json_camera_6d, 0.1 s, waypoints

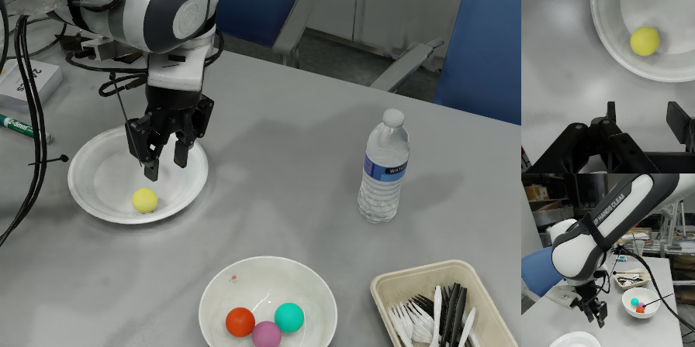R -134 -11 1000, -16 80 57, 66 -35 67, 53. Camera 835, 0 -71 -71
{"arm": {"position": [-0.134, -0.011, 1.000], "rotation": [-0.736, -0.484, 0.474, 0.658, -0.346, 0.669], "gripper": 0.053}}

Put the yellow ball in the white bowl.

{"arm": {"position": [-0.166, -0.014, 1.066], "rotation": [-0.611, -0.562, 0.557, 0.753, -0.197, 0.627], "gripper": 0.052}}
